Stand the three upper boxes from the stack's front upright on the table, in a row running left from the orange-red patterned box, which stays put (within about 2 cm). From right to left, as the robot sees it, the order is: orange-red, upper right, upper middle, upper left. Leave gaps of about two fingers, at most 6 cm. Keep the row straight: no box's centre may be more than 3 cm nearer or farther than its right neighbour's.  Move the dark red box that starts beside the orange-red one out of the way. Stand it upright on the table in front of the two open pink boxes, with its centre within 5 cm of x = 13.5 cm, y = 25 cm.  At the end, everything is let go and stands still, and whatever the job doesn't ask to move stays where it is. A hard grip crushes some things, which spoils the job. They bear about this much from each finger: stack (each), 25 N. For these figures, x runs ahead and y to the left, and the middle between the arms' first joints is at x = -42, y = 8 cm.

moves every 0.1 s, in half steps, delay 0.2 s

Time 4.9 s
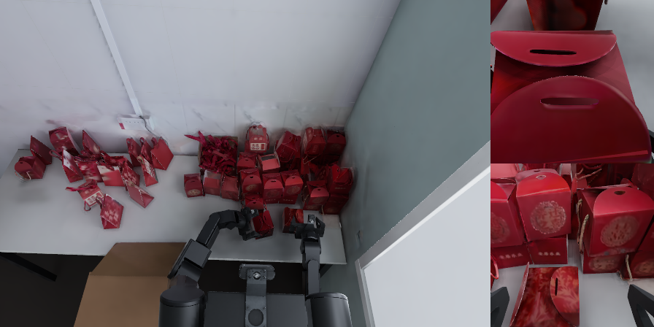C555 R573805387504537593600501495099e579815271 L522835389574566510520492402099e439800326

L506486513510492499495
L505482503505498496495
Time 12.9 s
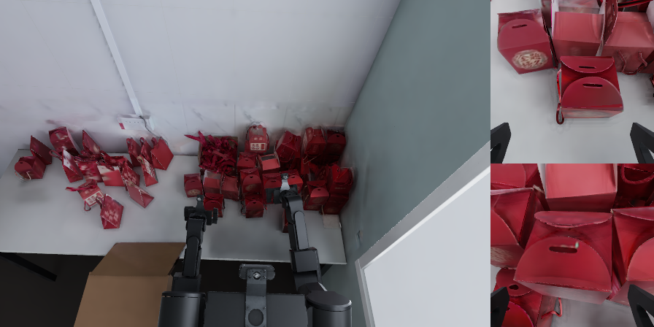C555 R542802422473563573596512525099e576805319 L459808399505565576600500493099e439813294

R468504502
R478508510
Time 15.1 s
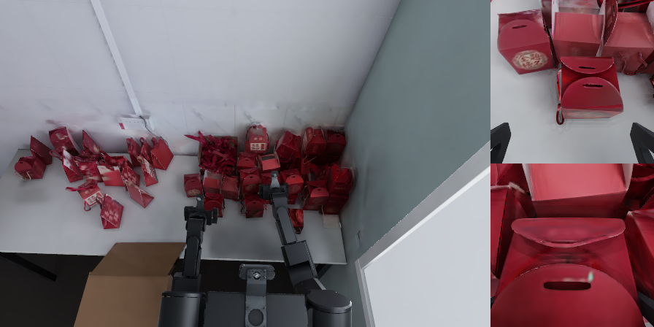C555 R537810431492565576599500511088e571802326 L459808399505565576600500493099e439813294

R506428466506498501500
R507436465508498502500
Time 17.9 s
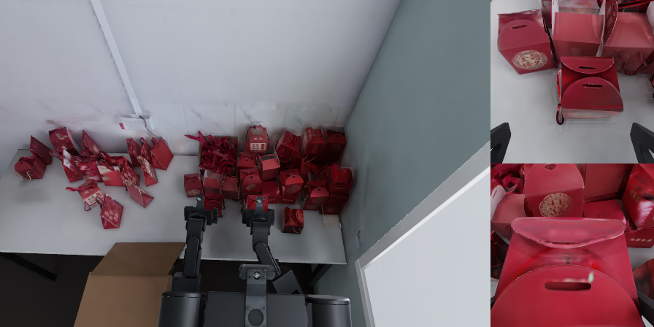C555 R516797392500562578600501499088e556812305 L459808399505565576600500493099e439813294

R454602487492502498500e495504488
R477612491490498497500e524504498
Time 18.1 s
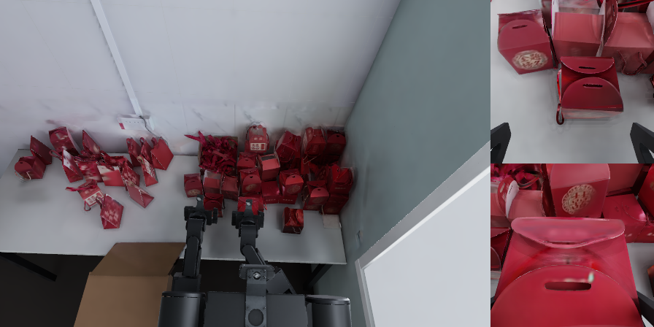C555 R507801391501561579600501497088e550812304 L459808399505565576600500493099e439813294

R496602502497496489500
R509600505497502493500
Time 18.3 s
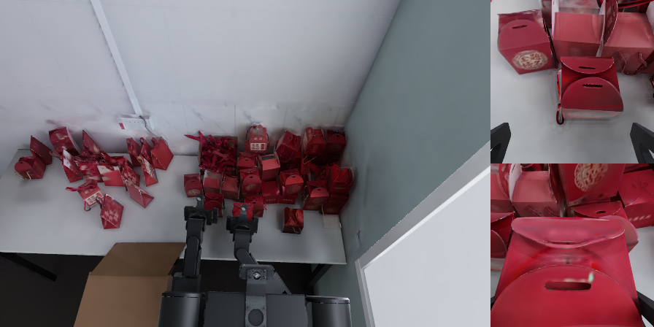C555 R502811389500563577600504497088e548812302 L459808399505565576600500493099e439813294

R501584498493502496500e516502500
R505568496493502496500e519498511
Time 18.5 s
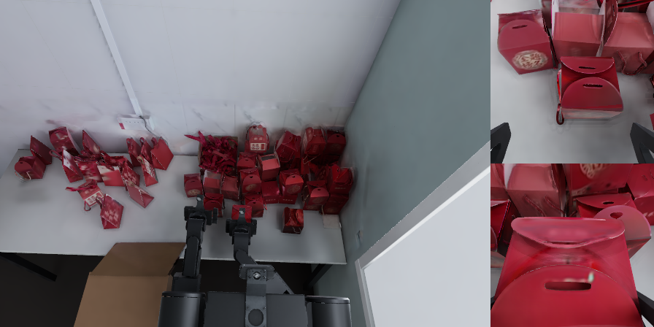C555 R501819390500562579600502498088e551813302 L459808399505565576600500493099e439813294

R502540504500498493500
R501524510
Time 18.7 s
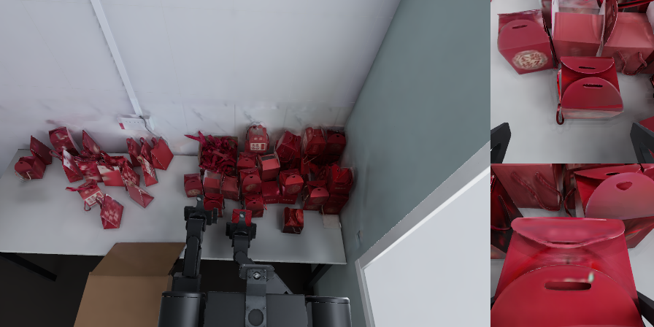C555 R502827388501565576600503496088e552813301 L459808399505565576600500493099e439813294

R497510510
R498504508e513492529
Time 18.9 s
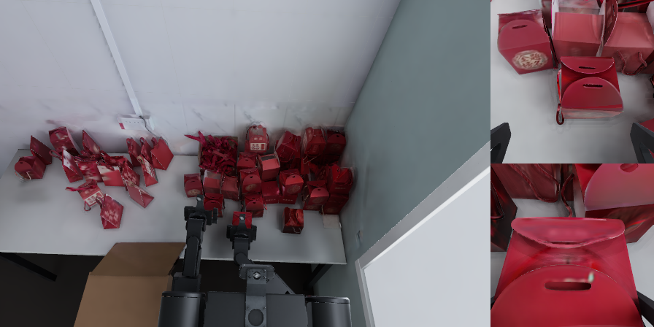C555 R502831388502565576600501497088e554813301 L459808399505565576600500493099e439813294

R498500508501500498514e517490534
R502498513504496493513
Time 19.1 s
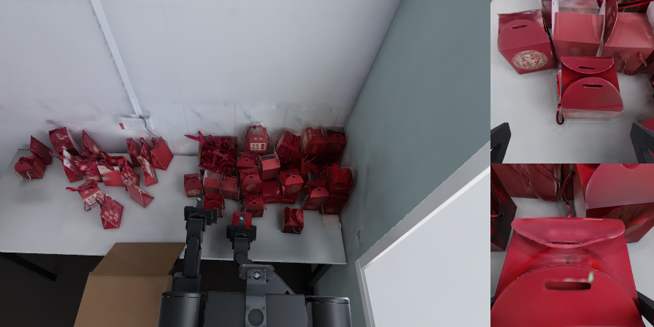C555 R502832388501565576600502496088e554813302 L459808399505565576600500493099e439813294

R504502509500500496508
R501504505
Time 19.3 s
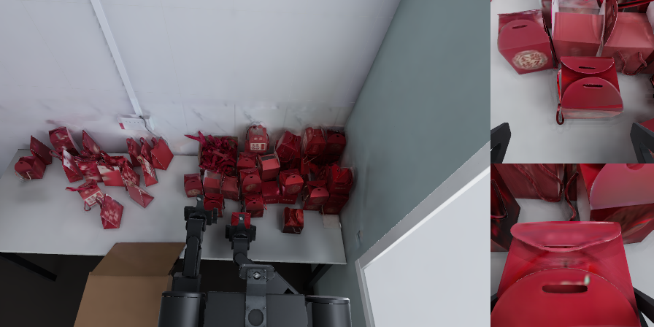C555 R502831388501564577600502497095e556813304 L459808399505565576600500493099e439813294

R500488488e513494517
R498470471e520496514
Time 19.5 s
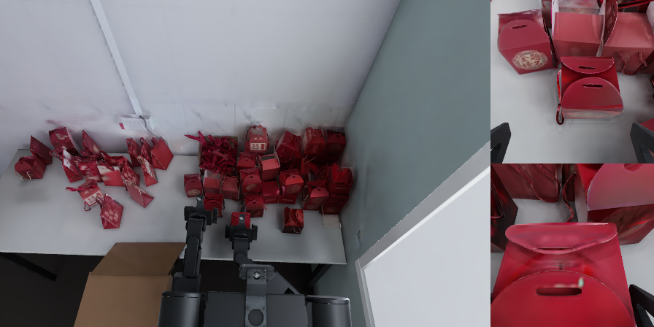C555 R502832389502564577600501497099e556812305 L459808399505565576600500493099e439813294

R498446460505496499500
R501434452505498503500
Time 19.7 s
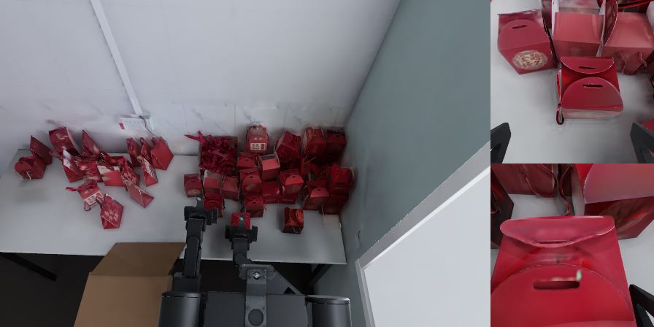C555 R502831387503566575600500496099e557812306 L459808399505565576600500493099e439813294

R517418464503496507500
R534412474500496504500
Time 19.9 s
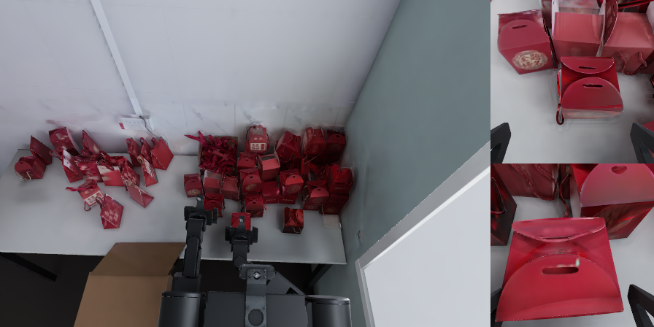C555 R503826383504564576600498496099e559812306 L459808399505565576600500493099e439813294

R552400494
R547396507507500504500
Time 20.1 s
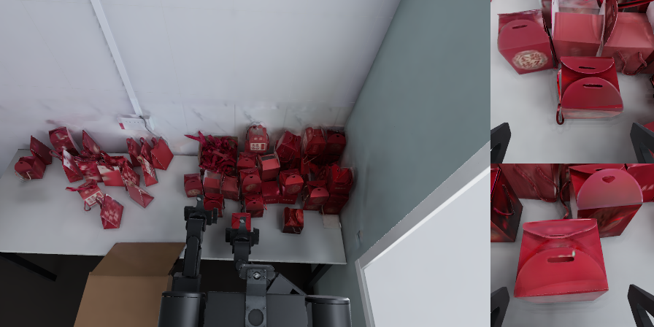C555 R505819379503566575600499497099e561812306 L459808399505565576600500493099e439813294

R539412509509500505500
R529436506506500506500e503502495
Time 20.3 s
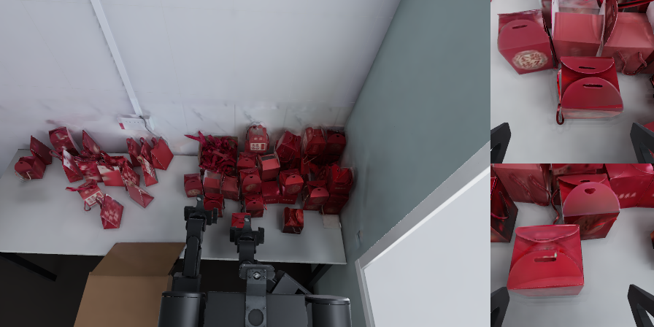C555 R510811378503567575600498497099e565811308 L459808399505565576600500493099e439813294

R516468500e494508483
R506490494500504507500
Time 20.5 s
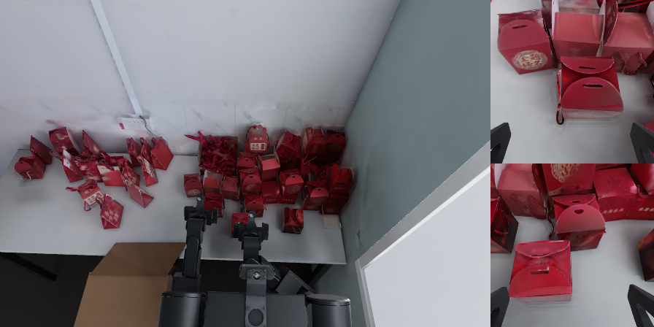C555 R513803379503565576600498498099e567810310 L459808399505565576600500493099e439813294

R490498489
R489498491
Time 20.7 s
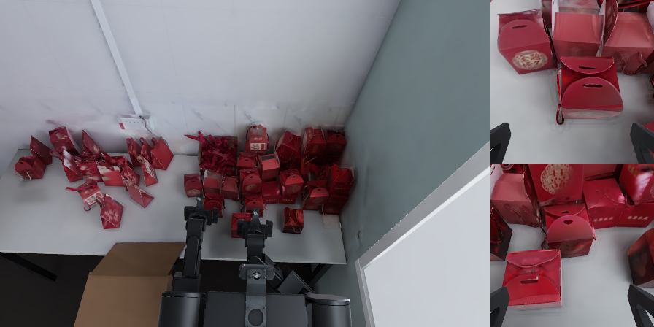C555 R516801381504564577600498496099e567811309 L459808399505565576600500493099e439813294

R491496492
R491498492
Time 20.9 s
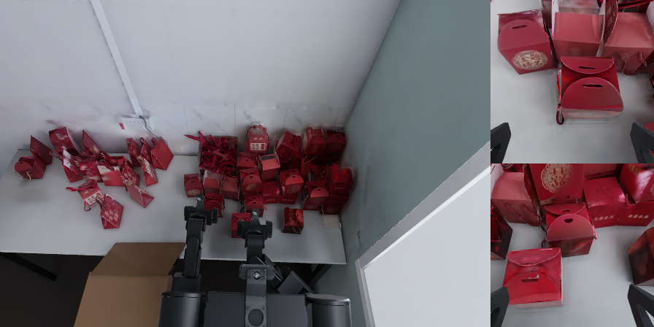C555 R516801380504564577600498496099e567811309 L459808399505565576600500493099e439813294

R492498493
R496498495
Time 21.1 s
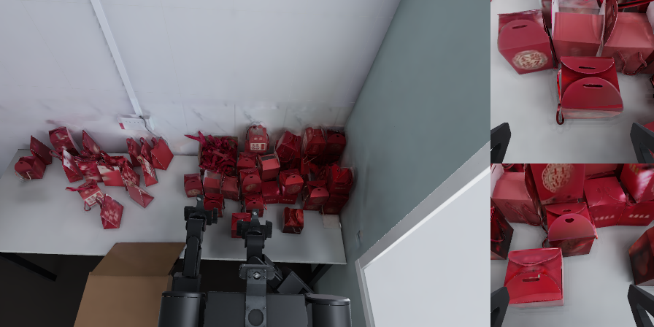C555 R516801380504564577600499496099e567811309 L459808399505565576600500493099e439813294

R497498498
hold
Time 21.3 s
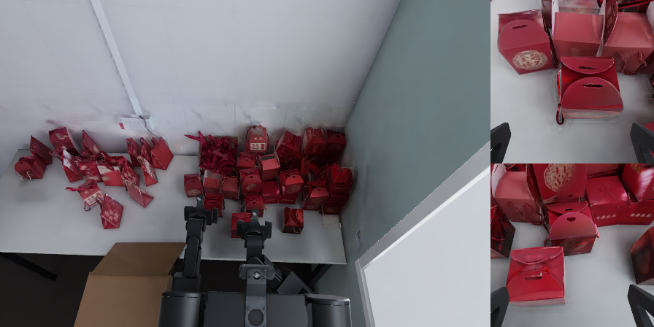C555 R515801380503564577600500497099e566811308 L459808399505565576600500493099e439813294

hold
hold
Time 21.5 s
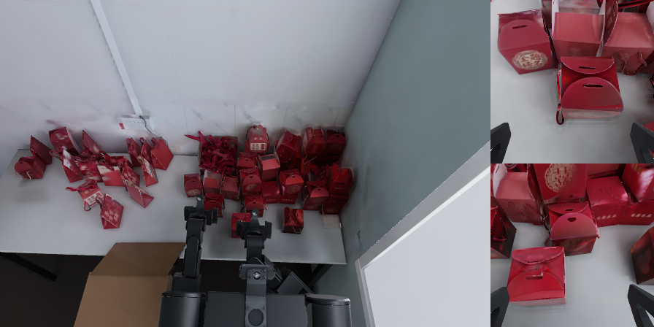C555 R515801380503564577600500497099e566811308 L459808399505565576600500493099e439813294

hold
R504504505498498499500e504500500
R520514521494496494500e515496506
R543526544488496488500e531492514
R575532570486496485500e546486525
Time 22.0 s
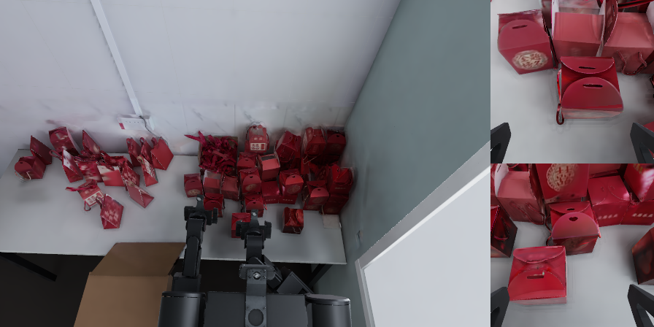C555 R514801380501565576600500499099e566811308 L459808399505565576600500493099e439813294

R605538593481496482500e566478534
R627532603481496484500e574472537
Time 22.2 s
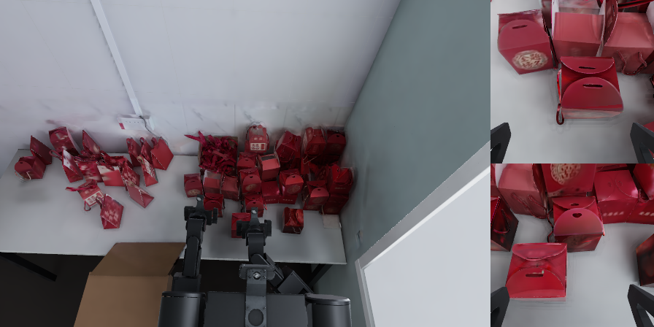C555 R516804382498569572600498504099e568811309 L459808399505565576600500493099e439813294

R637520607483494490500e576468536
R646508603485492498500e577464534
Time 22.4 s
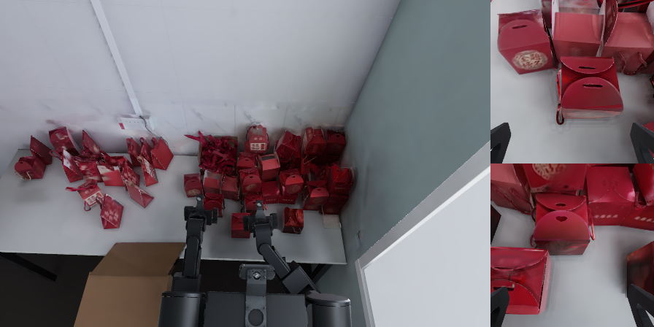C555 R524808391498574567599494510099e574809312 L459808399505565576600500493099e439813294

R651486599490492506500e579460531
R651464590497494512500e576458529
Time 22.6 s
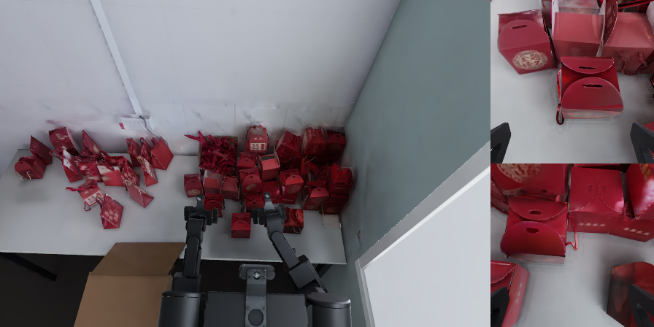C555 R534809400494579562598494518099e580806315 L459808399505565576600500493099e439813294

R643442580505492519500e572458524
R635430566508494521500e563460519
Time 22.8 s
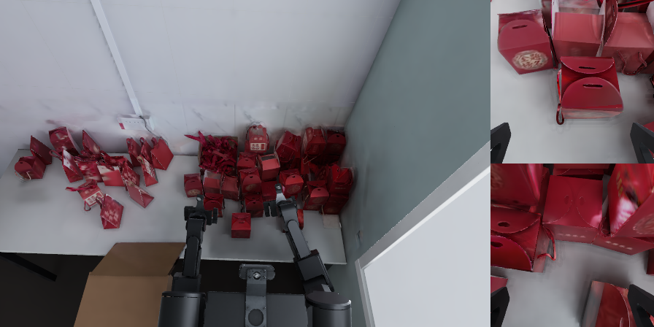C555 R545808408486580559597499524099e587803317 L459808399505565576600500493099e439813294

R625422556514496520500e555462517
R606424542517496519500e546468513
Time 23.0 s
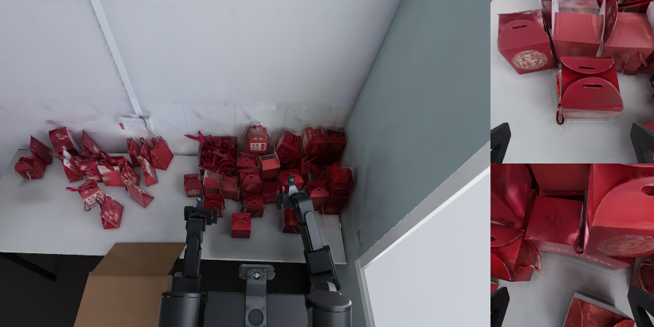C555 R556802414475577559595507531099e593799319 L459808399505565576600500493099e439813294

R586438528512500514500e536474510
R561462518507502509500e524482507
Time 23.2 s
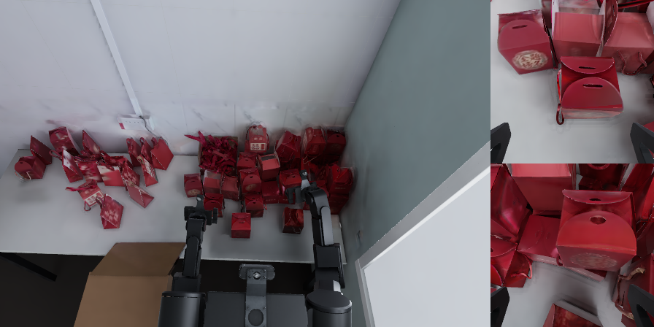C555 R565794418467571562593512536099e598796321 L459808399505565576600500493099e439813294

R537480513e515488506
R524492510
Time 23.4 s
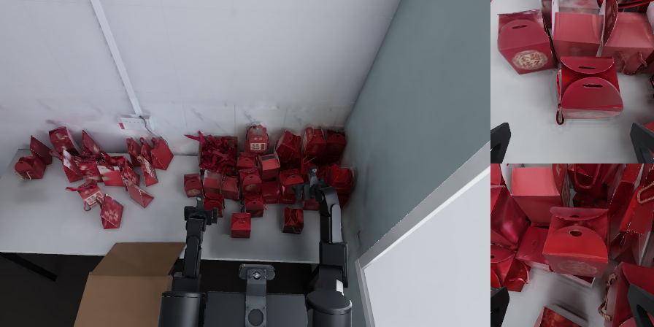C555 R571789420463567564592515537099e600795321 L459808399505565576600500493099e439813294

R521494508
R519492507
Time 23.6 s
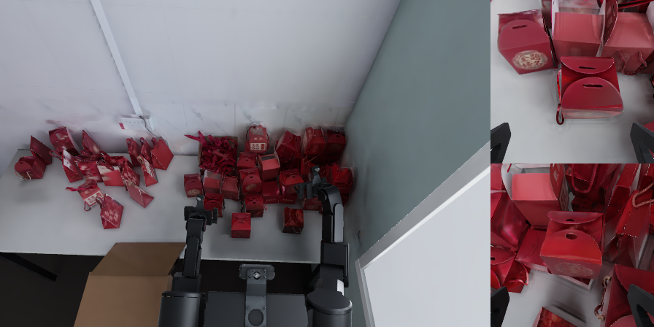C555 R572788421462566565591516538099e601794321 L459808399505565576600500493099e439813294

R519492507
R518492506
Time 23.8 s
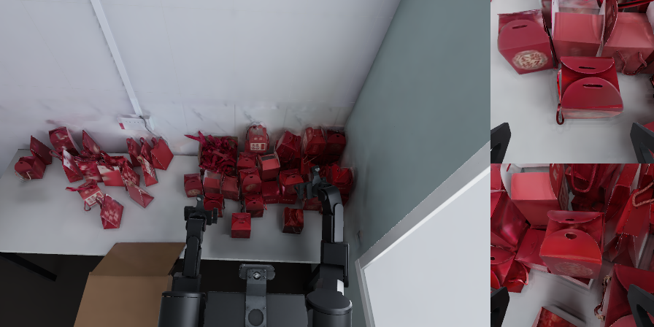C555 R572788421462566564591516537099e601794321 L459808399505565576600500493099e439813294

R510496503
R503500502
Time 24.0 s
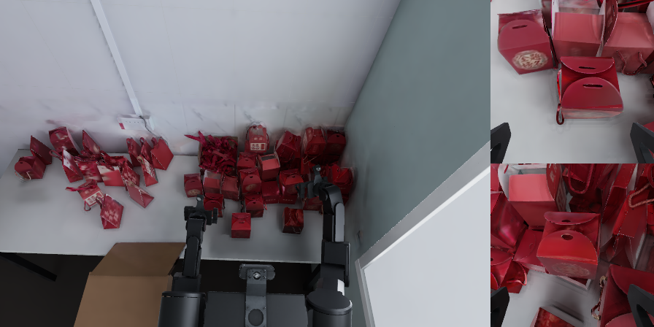C555 R574787421463566565592516537099e601794322 L459808399505565576600500493099e439813294

hold
hold
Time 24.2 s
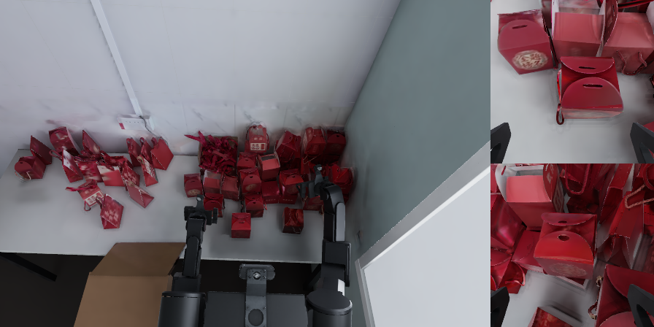C555 R574787421463566565592516536099e602794322 L459808399505565576600500493099e439813294

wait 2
R492510509495500497500 L519492504
R484520519490500494500 L536486510501500498500
R472528528485500494500 L575472519503500495500
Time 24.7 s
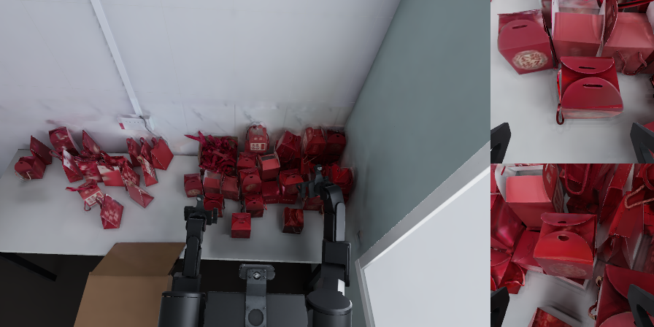C555 R575787422463566565592516536099e602793322 L458808399505565576600500494099e439813295

R461536526480498495500e495472539 L611468521501500491500
R453538524477496496500e494470541 L634462526500504488500
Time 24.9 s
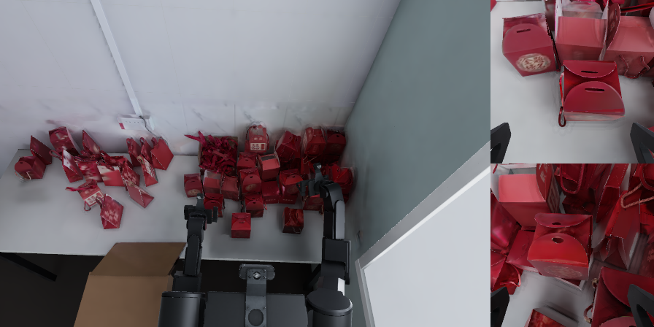C555 R575788424466569563593514535099e602792324 L460806400502565576600501496099e442813297

R463536520477496491500 L629462530501502491500
R477524515487500495500 L626468531500500493500
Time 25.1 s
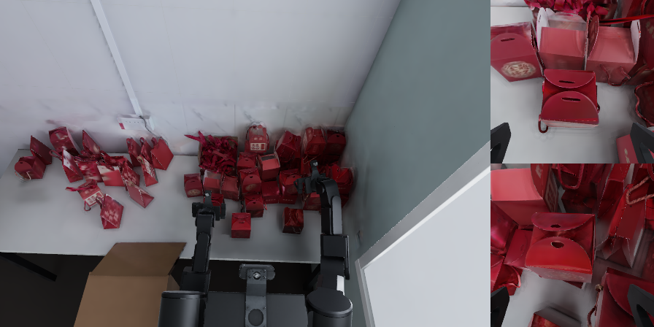C555 R572791427466574558593515534099e601789328 L470802403503564577600499497099e449813302

R478516510 L631474526496502491500e564476564
R474514501e506492506 L633474527496504491500e553470567
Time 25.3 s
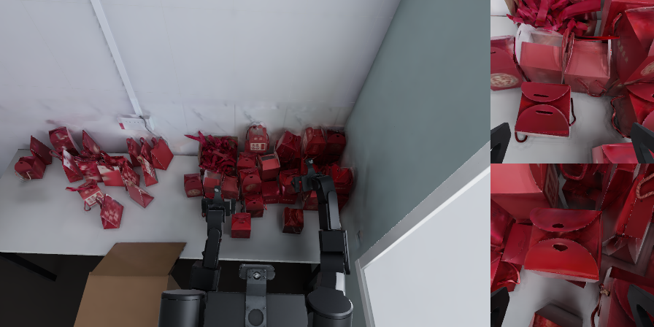C555 R571793429469578554593515533099e601786331 L480797406503563578600497498099e458812308

R478510501e512488503 L623472531498504499500
R491506499 L602502540
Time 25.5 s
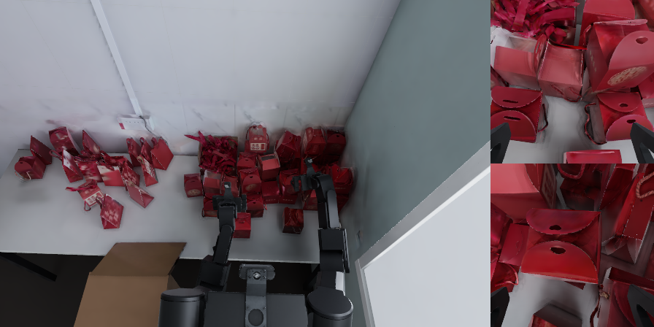C555 R569795429469579553593515532099e601786332 L492793409505563578600492499099e465810313

R505500499 L592528548495506497500e526470550
L549552547493502500500e489474547
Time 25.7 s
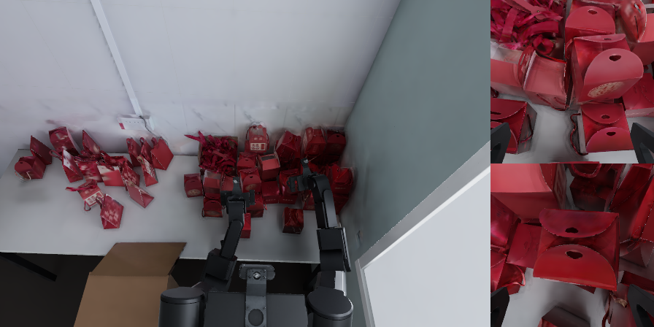C555 R566796429468579551593516534099e601785333 L501790413505562579600492500099e469807319

L519554546495502509500
Re519486500 L507546527494500506500
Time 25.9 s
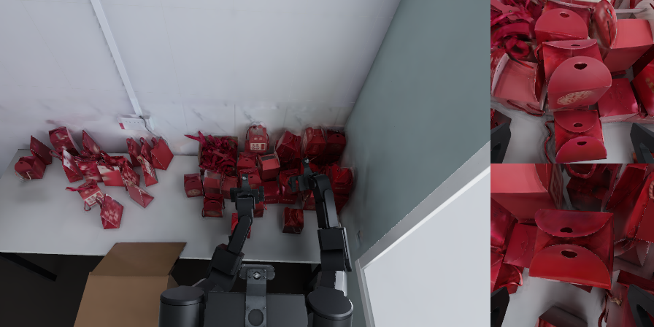C555 R567795429468580552593515534099e602784333 L510791417508562578599488499099e473804324

Re523484500 L512534512493502503500e480488523
R505500499 L510516503e479490520
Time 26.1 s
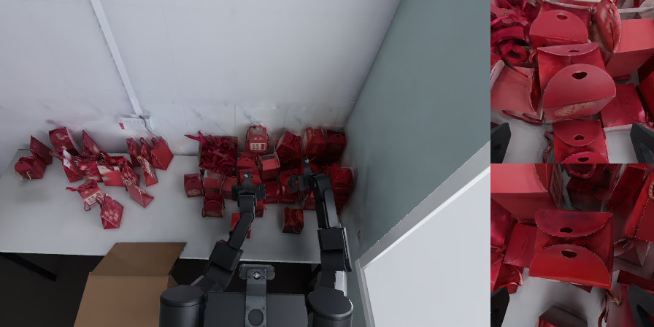C555 R567796430468579552593516533099e602784333 L511795422507562578600490499099e471802327

R497496501 L500506504500502507500
R495494501 L502510501
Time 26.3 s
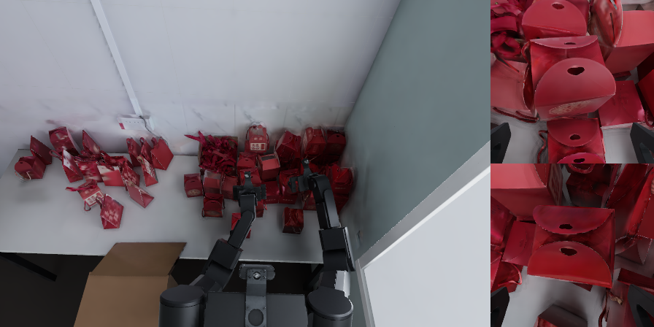C555 R568797429469580551593515533099e604783333 L512797422508564577599489499099e470802328

R495496501 L503512499
R495496501 L503512499
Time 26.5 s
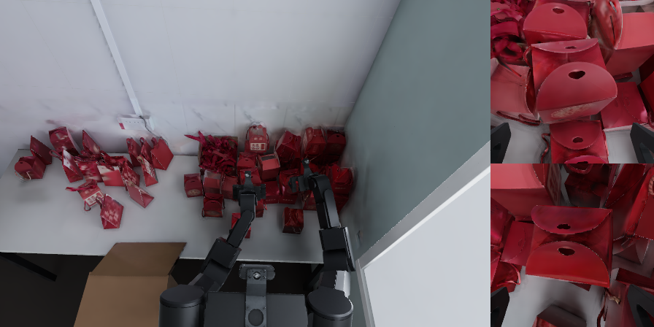C555 R568796429469580551593515533099e604783333 L511797423507563577600490499099e468801330

R496496500 L504510498
L503508499
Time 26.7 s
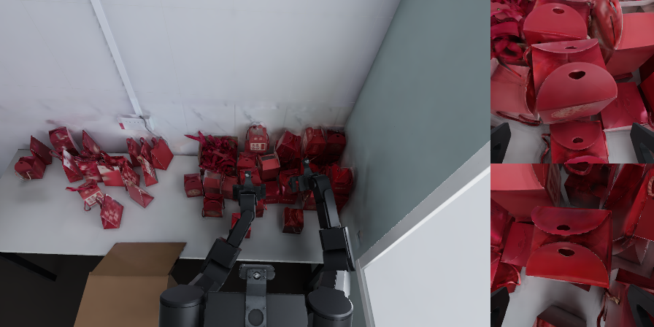C555 R568796429469580551593515533099e604782333 L511797423507563577600490499099e468801330

L505506499
R503504499 L504504498
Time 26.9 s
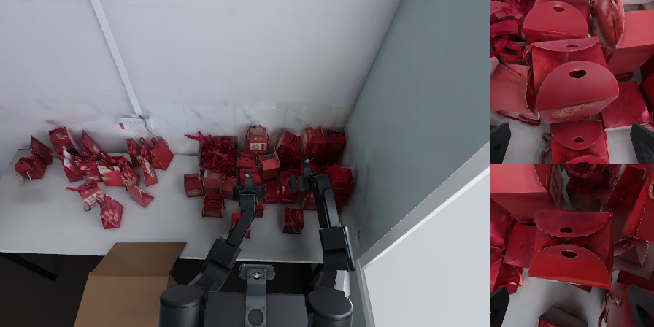C555 R567795430469580552593515533099e604782333 L511798423507564577600491499099e468801330

R503502499 L504502498
hold
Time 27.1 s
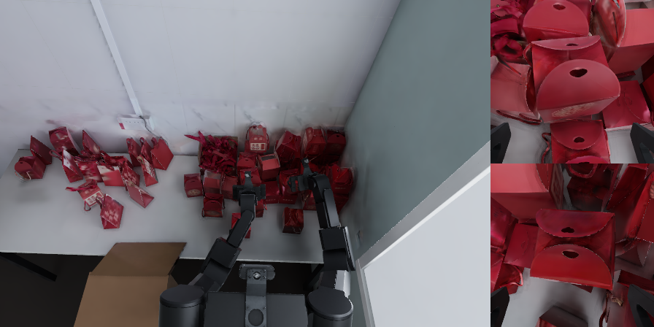C555 R567795429469580552593515534099e604782333 L511798423507564577600491499099e468801330

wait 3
R501514505 L506506513
R502524513499502502500 L510512527500498500500
R502534515 L509518531
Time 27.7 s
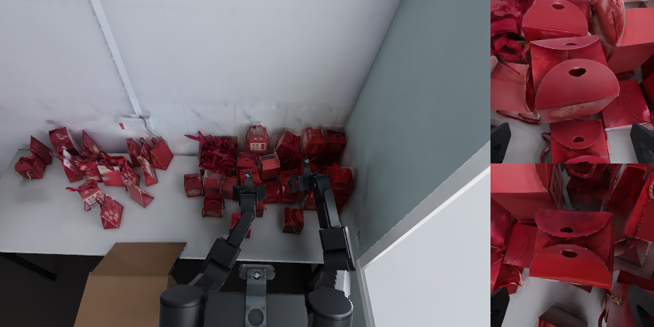C555 R567795430469579552593515533099e605782333 L511798423507564577600491499099e469801330

R499538518 L509514528e488476532
R479526511 L517510519e488476532
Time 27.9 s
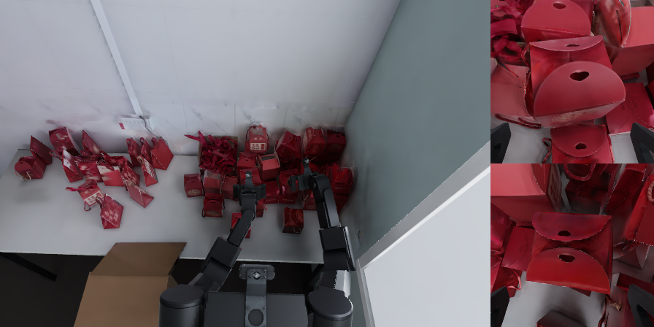C555 R568797431469579553593515533099e605782333 L512801425505563577600493499099e469800331

R461516503 L519502518503500507500
R453510500e485502510 L518504513
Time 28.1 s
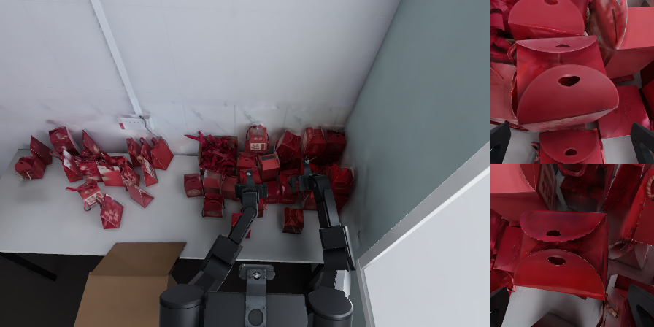C555 R569800432469579553594515532099e604782333 L514802427507564576599489500099e469798333

R462510501e491498507 L519506507
R480514507 L516504512e492480525
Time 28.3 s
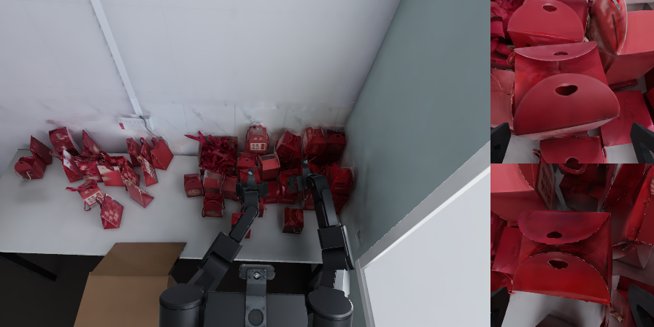C555 R566801432470580552594515531099e603782334 L515803429505563577600492501099e469797335

R486514515 L512504519e486476531
R491520515500502500500 L494504526503500507500
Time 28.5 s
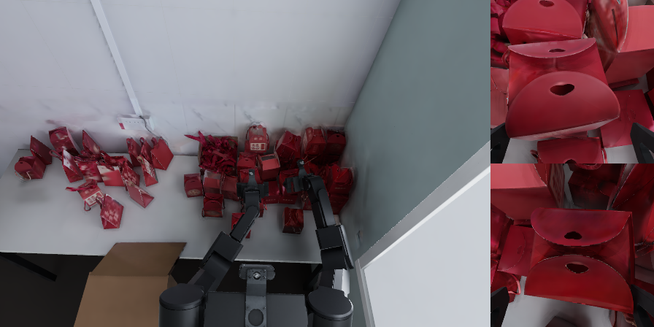C555 R563802432469580552593515532099e603782334 L516804429506564577600490501099e469796336

R487524513499502497500 L485516526
R479522508499504495500 L489520522495494504500
